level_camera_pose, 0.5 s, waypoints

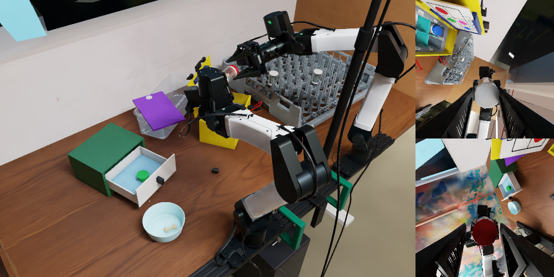R 77 558 963, -87 24 -43, 35 92 -18, 52. L 40 565 908, 20 12 97, -35 -92 19, 38. Camera 881, 0 66 75, 100 0 0
R519640491413524457535592482052 L510641477520512597465408519038

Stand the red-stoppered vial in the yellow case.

R520640491413525457535592482052 L510641477520512597465408519000
